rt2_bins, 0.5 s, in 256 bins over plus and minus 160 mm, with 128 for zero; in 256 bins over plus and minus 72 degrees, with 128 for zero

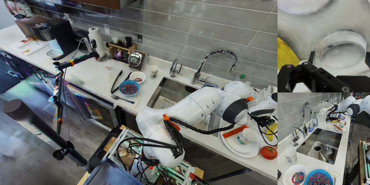R 652 -568 191, 31 -27 -91, 65 76 0, 88. Camera -223 -43 1052, 55 34 -76, 52 -86 0

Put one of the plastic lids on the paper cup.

0 128 128 127 128 128 128 1
